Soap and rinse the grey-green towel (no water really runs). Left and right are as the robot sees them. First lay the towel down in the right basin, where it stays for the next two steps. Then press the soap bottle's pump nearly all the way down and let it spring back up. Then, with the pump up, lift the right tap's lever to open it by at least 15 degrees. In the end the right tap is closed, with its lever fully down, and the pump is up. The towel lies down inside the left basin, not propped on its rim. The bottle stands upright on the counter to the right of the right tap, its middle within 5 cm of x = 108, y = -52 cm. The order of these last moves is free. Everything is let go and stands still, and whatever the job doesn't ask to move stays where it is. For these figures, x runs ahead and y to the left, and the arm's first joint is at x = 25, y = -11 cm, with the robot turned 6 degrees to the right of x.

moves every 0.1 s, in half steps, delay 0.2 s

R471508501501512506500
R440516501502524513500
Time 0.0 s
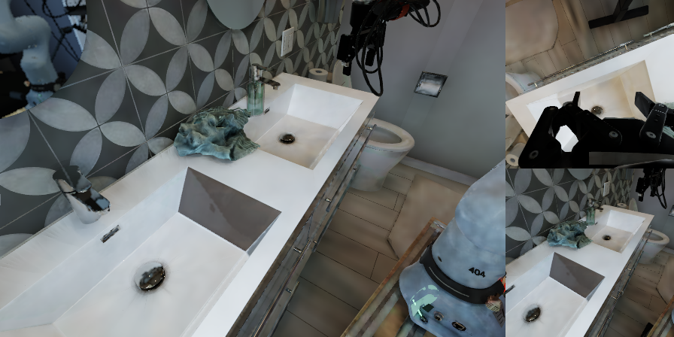C541 R575568430511599500417509445088e611489318

R437516503502526513500
R420520505502530517500
R411522505503536519500
R424518505504530516500
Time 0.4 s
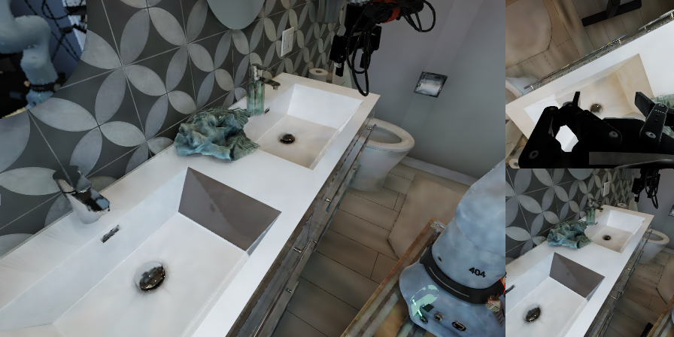C541 R570569430507600499412506453088e610489319

R420520505505534518500
R412522504504536521500
R428518503502532517500
R422522502502534517500
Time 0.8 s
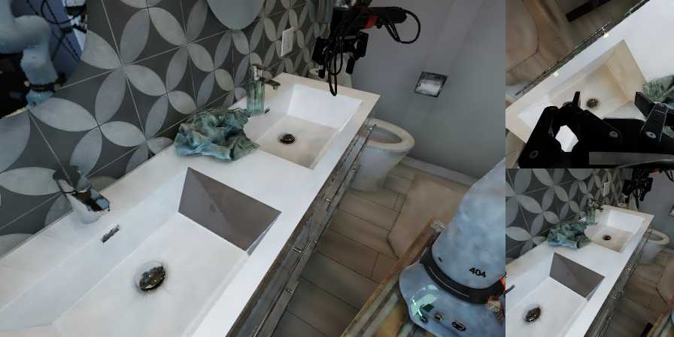C541 R559572431500600500406500467088e608489322

R414522503503536519500
R427520502503532519500
R420522501503534519500
R415522501504536521500
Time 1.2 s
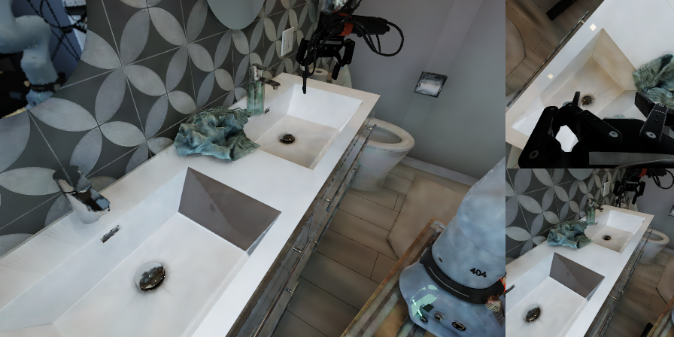C541 R548575431492600502402492482088e606489323

R428518501502530517500
R423520499503534519500
R416522503501538520500
R429518502502532517500
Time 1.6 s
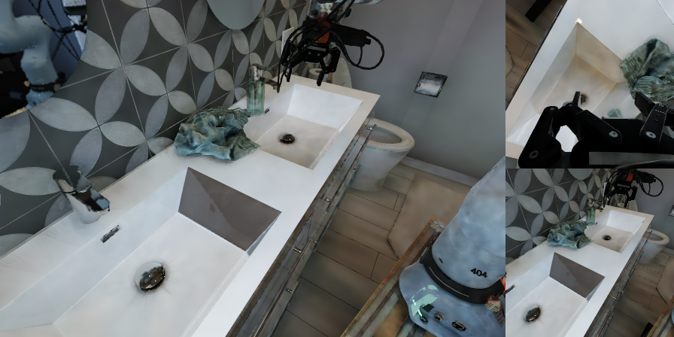C541 R537577432485599505401485497088e604489325

R422522502503534519500
R416522503502536521500
R430518500502530517500
R423520499500532518500
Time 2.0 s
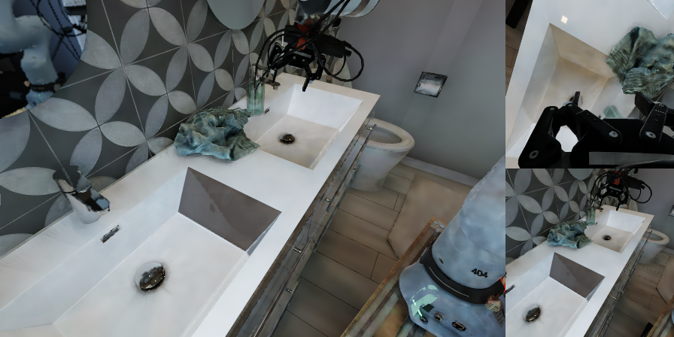C541 R526580432478597509404477513088e602490326

R417520500501538520500
R428518501502532517500
R428520499502532517500
R430520500500532518500
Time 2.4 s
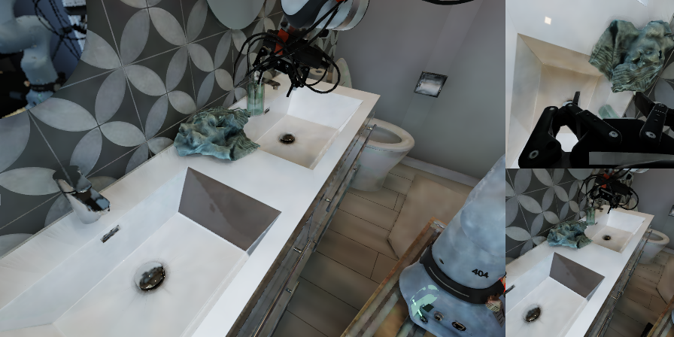C541 R515583433472595515409469527088e599490328

R433518501501532520500
R451512500501522515500
R457512500500520513500
R462508501501518511500
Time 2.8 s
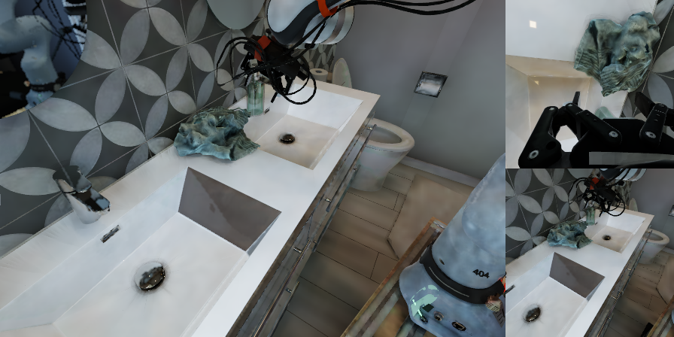C541 R507585433468593519415463538088e597491330

R464506500501518511500
R466506499500516509500
R470506499500514509500
R473506500502512508500
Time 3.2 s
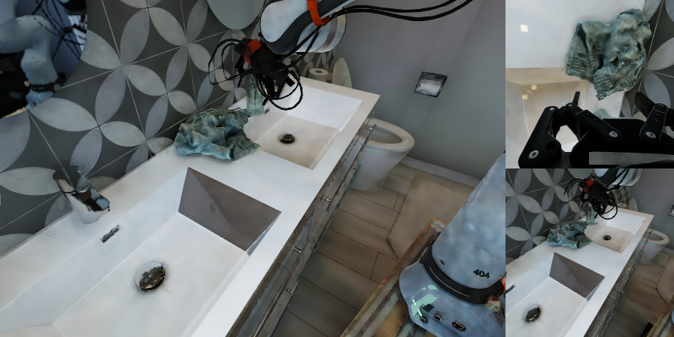C541 R501587433466591523421459546088e594491332

R476504501501512506500
R476506501501512506500
R478504500503510505500
R485502501502506504500
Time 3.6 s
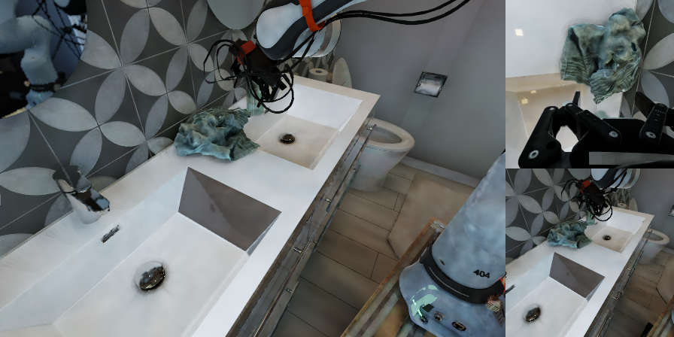C541 R498588433464590524424457549088e593492333

R489500501
R495500503
R495498503
R495498503
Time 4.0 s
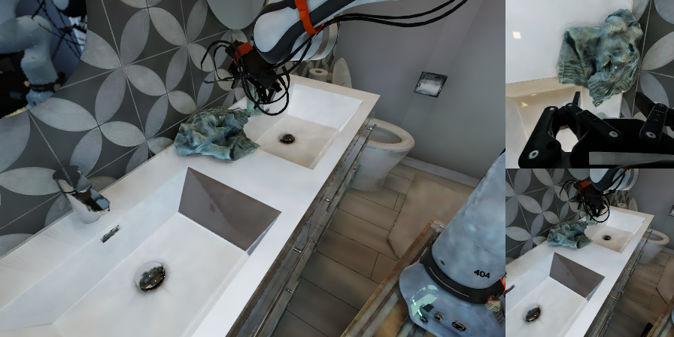C541 R496588433463590525427456552088e592492333

R495498503
R496498502
hold
hold
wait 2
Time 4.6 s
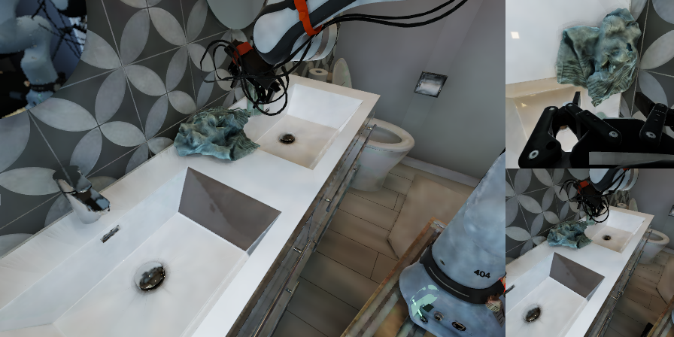C541 R495588433463589526427455552088e592492334

hold
R501526515496496509500
R502550530491492518500
R505558536492490520500
R506572546491490522500
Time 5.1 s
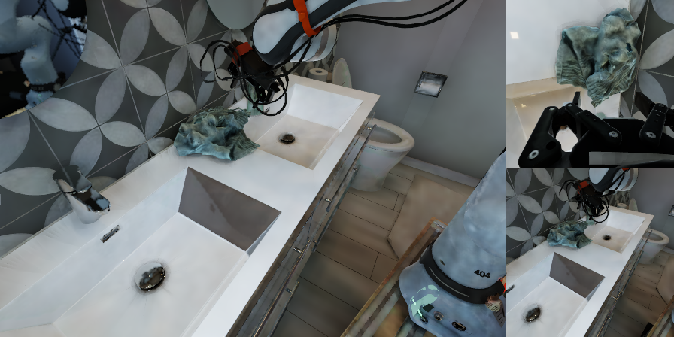C541 R495589434461589525428454552088e592492334

R501578551491488522500
R493562544493488522500
R476562541497490517500
R458564537498492514500
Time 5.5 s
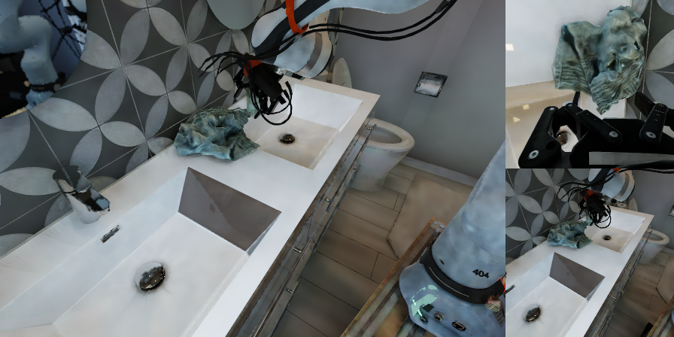C541 R496600438452586519431450552088e588495341

R456546525499494512500
R447552525500494509500
R443558525501496506500
R453544522501496506500
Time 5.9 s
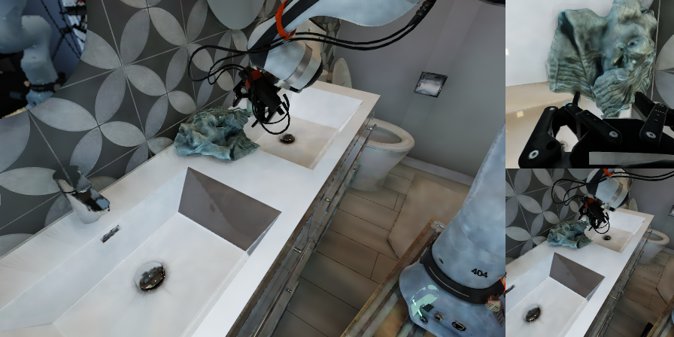C541 R493610442448584516432448552088e583499349

R459538521501498506500
R465530520501498506500
R467524519503498505500
R468524516503498505500
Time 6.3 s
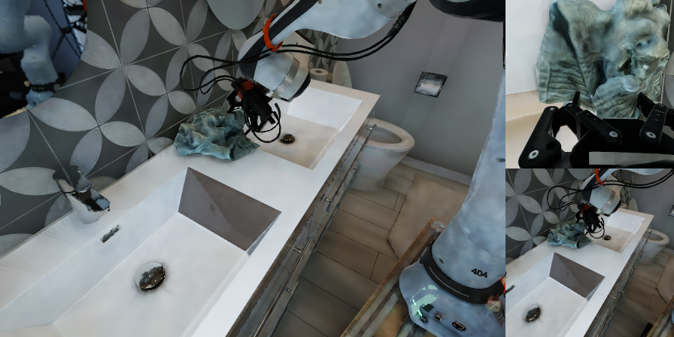C541 R488618444447584515432448551088e578503354

R473518514503498505500
R480518510
R488514508500498504460
R492512506500500504460
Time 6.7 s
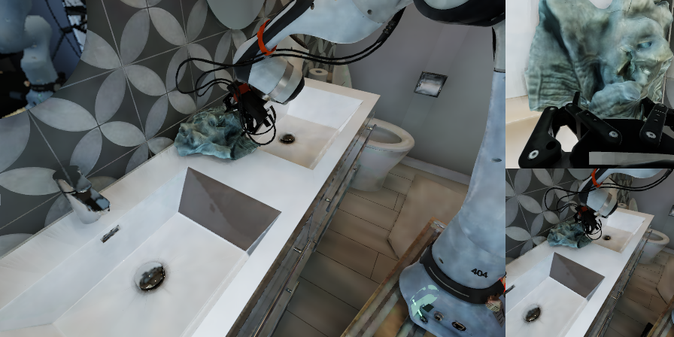C541 R485620445447583515432447551088e576505357

R494512505500500504460
R493516504499498503460
R491522500499498503460
R491522500499496503460
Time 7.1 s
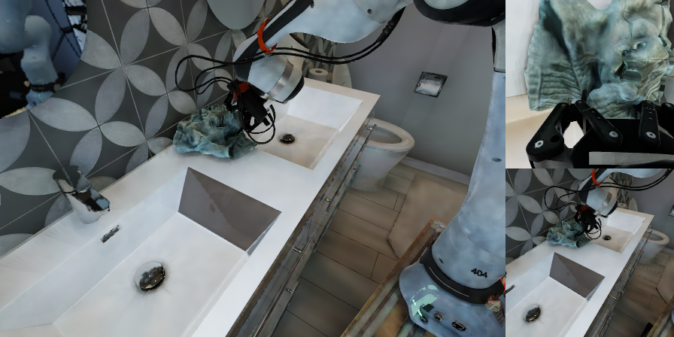C541 R485619446446583516433446551067e576505357

R491522500499496503460
R489522501501496502460
R489522501
R489522501
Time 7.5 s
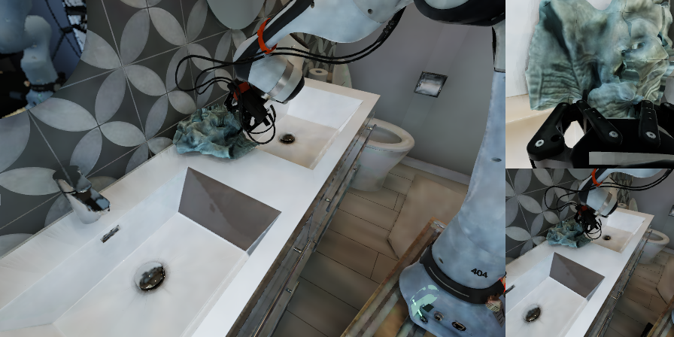C541 R485619446446583516433446551066e576505356

R489522501
R489522501
R499502498
R507482496
R520460483
R533442472
R545426457499496503460
R557420440498496501460
R550434445496496502460
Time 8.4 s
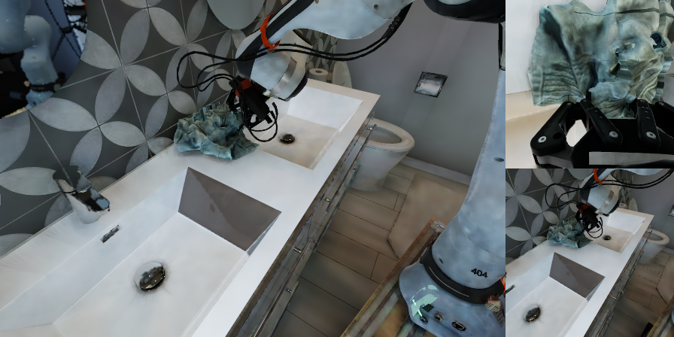C541 R487615445446582517433446551054e578503354

R542450454496496502460
R530468467496498500460
R521482476
R518488482
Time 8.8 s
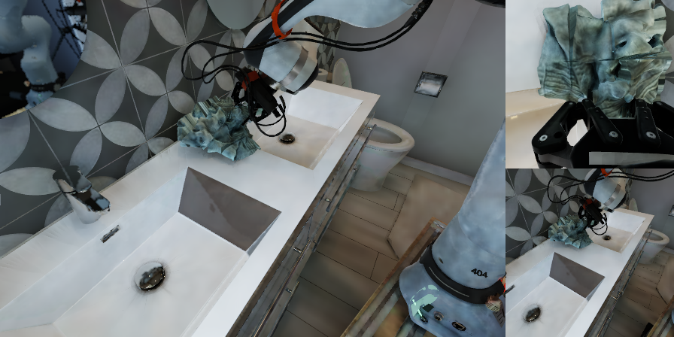C541 R491608441445582517433445550052e583498348

R514488484
R512486487
R509486491
R504488494
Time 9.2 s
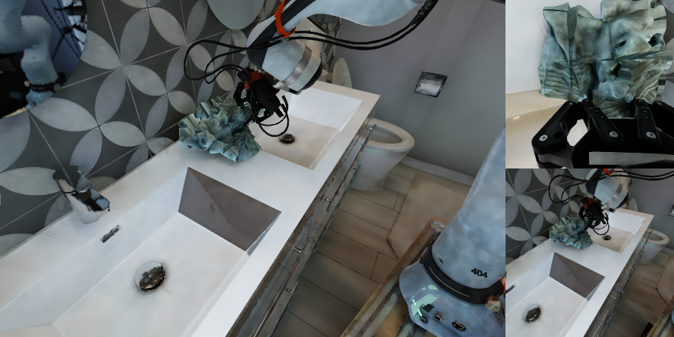C541 R492608439446582516433446550052e584498347

R501496497
hold
R496504502
R496506502
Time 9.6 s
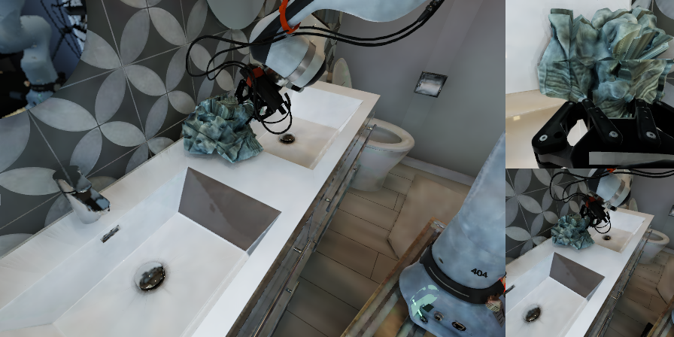C541 R494605438445582515433446550052e585496344

R496504502
R497504504
R497504504
R497504504
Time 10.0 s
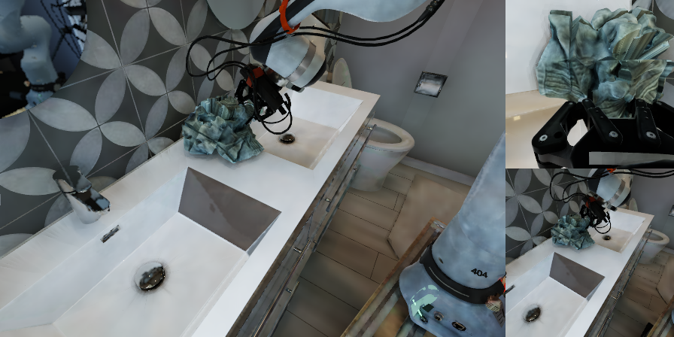C541 R494605438445582515433446550052e585496344

R497504504
R497504504
R497504504
R497504504
R498502505
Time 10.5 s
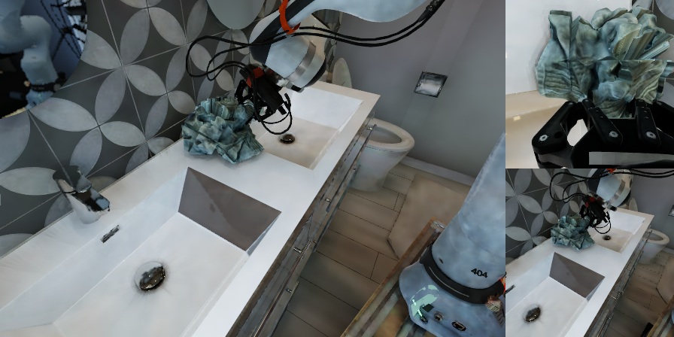C541 R493606437445582515433446550052e585496344

R498500505
R496498506
R496498505
R496498505
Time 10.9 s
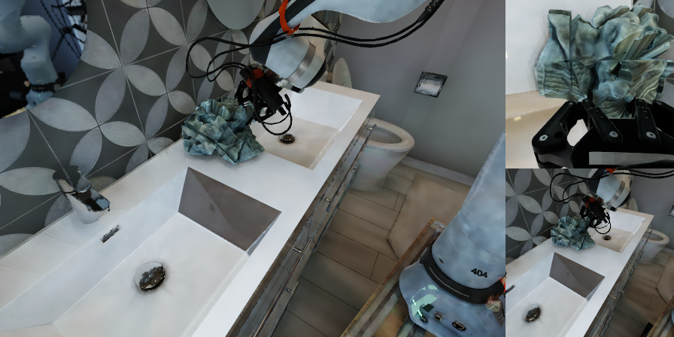C541 R494606437445583515432446551052e585496345

R497498504
R497498504
R499500503
hold
hold
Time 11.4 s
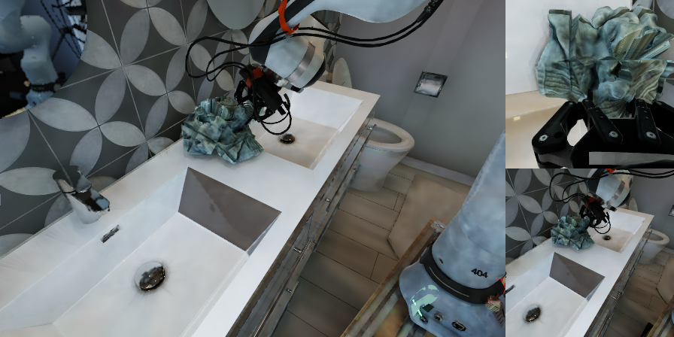C541 R493606438445582515432446550052e585497345

hold
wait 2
R525498483
R551498467
R574498451
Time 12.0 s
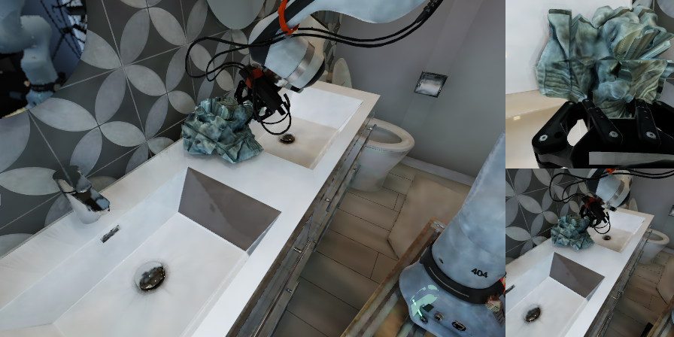C541 R493606438445582515433446550052e585497345

R595498440
R609494435
R613492435
R612498456502500504490
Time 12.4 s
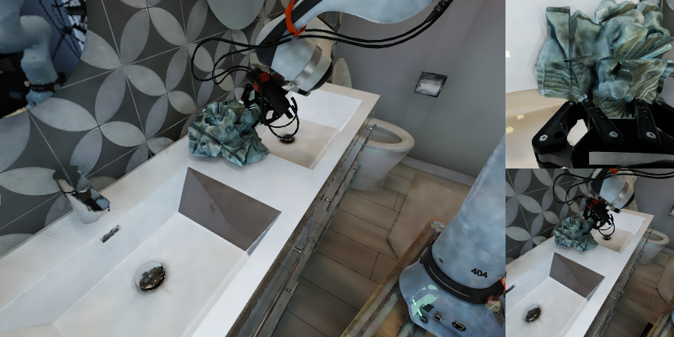C541 R500608435446583515432447551052e587495342

R611506475
R605512489499500503490
R590518513497502504490
R574522530
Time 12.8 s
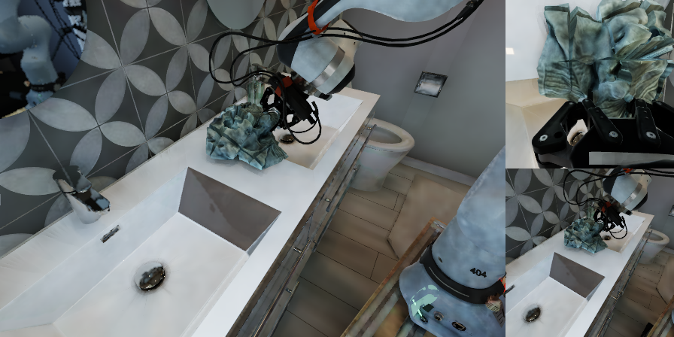C541 R513609432447583517433447552052e592492337

R560524543497502504490
R553532556
R544536568497502504490
R538538575497502504490
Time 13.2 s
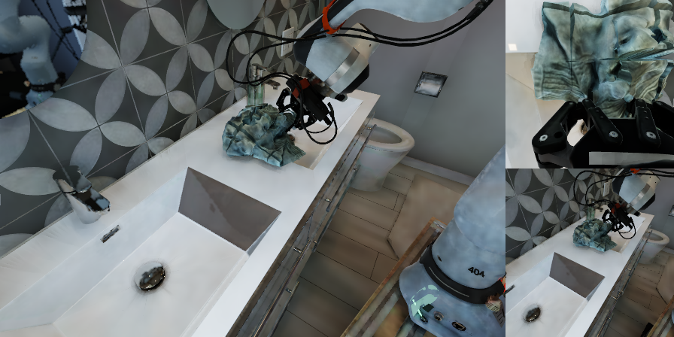C541 R527613438449584519434448554052e594493338

R537540580496502505490
R537540580496502506490
R537540582498502505490
R537540582
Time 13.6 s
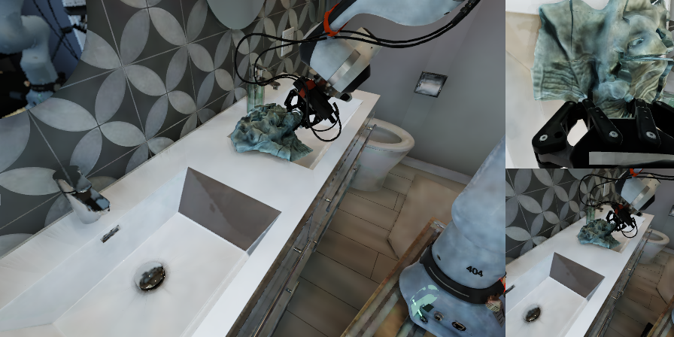C541 R535618448451585520435449557052e592495346

R535538581498500505490
R532536580496500506490
R533536582496500506490
R536538583496498506490
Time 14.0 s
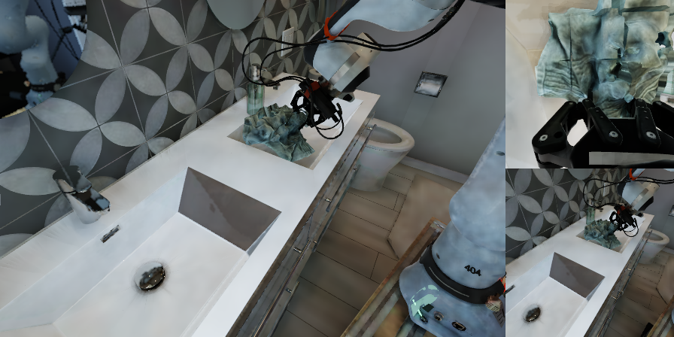C541 R542624460452585520436450559052e591500356

R532534576498496505490
R535536577497496504490
R535538577497494504490
R532536571496494502490
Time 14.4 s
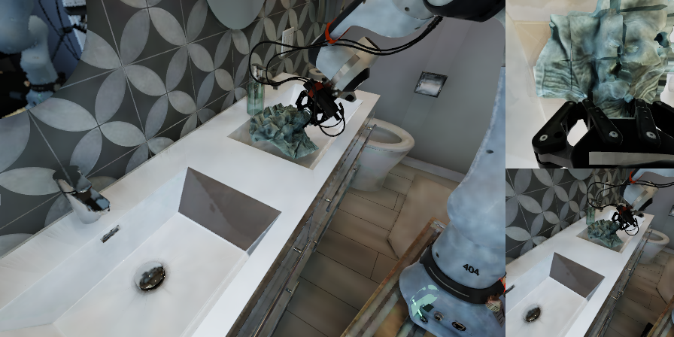C541 R548630472452585521438450561051e590506365

R534536575496494502490
R535538577496494502490
R534534575496494505490
R530534577495496503490
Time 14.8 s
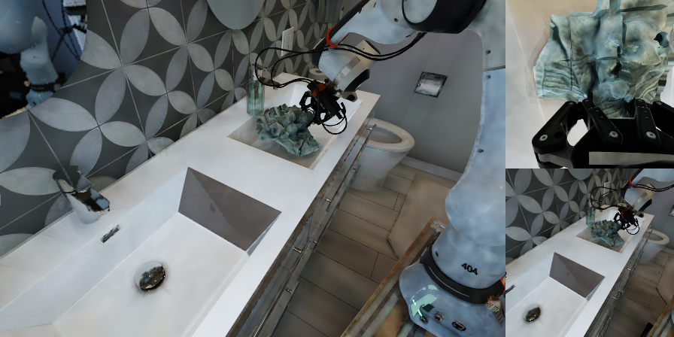C541 R554635482453586520437452561051e589513373

R528532578495496503490
R518522556495496503490
R513520552495498503490
R511518548495498503490
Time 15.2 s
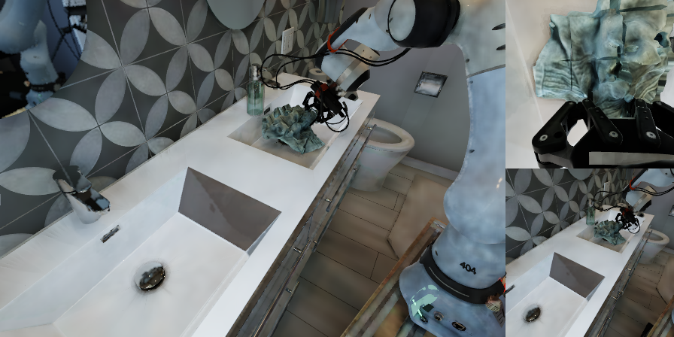C541 R560641493454587519436453560051e590520381

R512514546495498503490
R508510534496498505490
R510508529494498505490
R508508525494498505490
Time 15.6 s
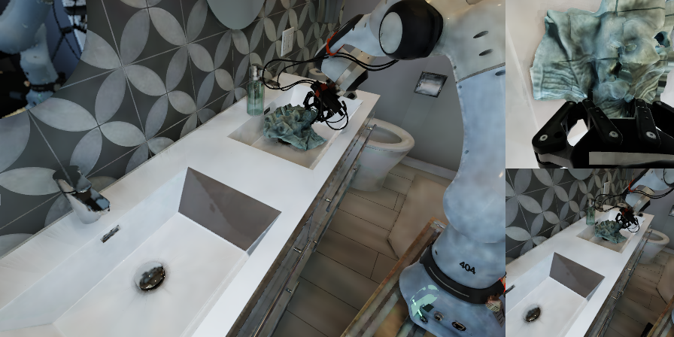C541 R562644500455587518435454560051e590527385

R509508522493500504490
R510508520495500503490
R509510518495500503490
R508510516495498503490
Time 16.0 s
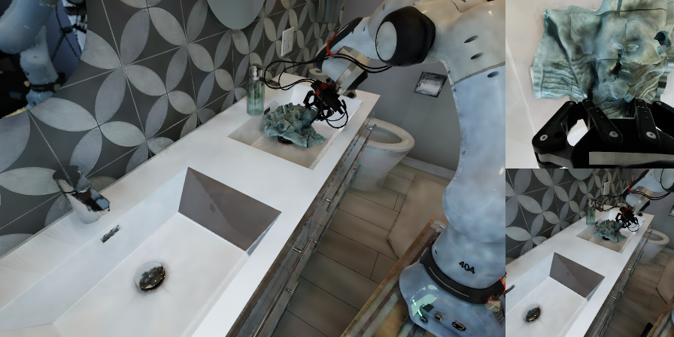C541 R563644504455587518435454561051e591530388

R510510515493498504490
R510510511493498504490
R508508507496500505514
R506506504496500505514
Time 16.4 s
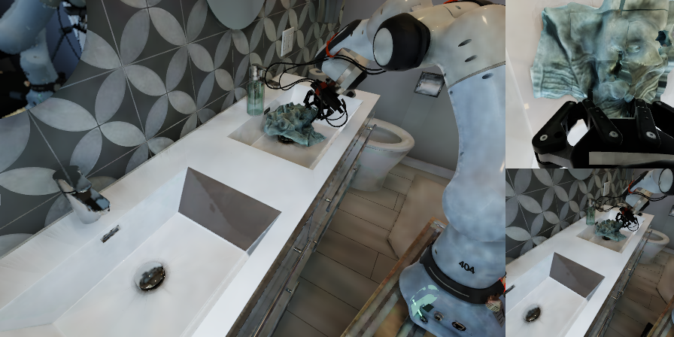C541 R564645506455588517435455560051e591533389

R504506500496500505514
R503504496496500505508
R503504496496500505500
R503500496
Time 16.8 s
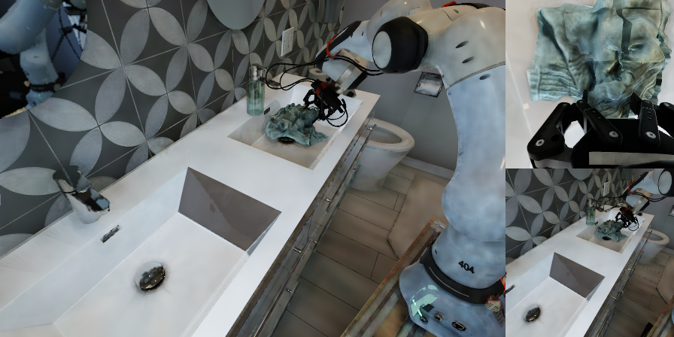C541 R564646507455588517435455561065e591535390

hold
hold
R495498498
R495498498
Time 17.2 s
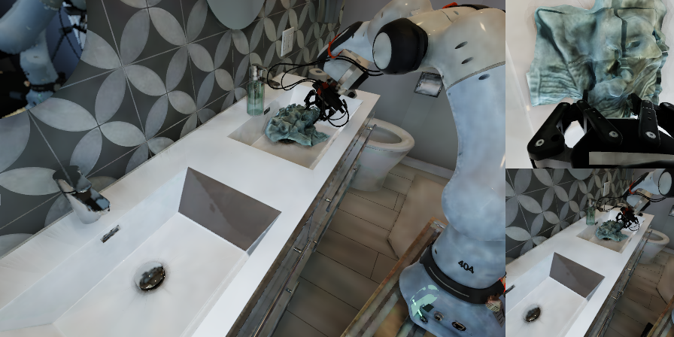C541 R565646507454587516435455561065e592535391

R495500498
R496500500
R497498499
hold
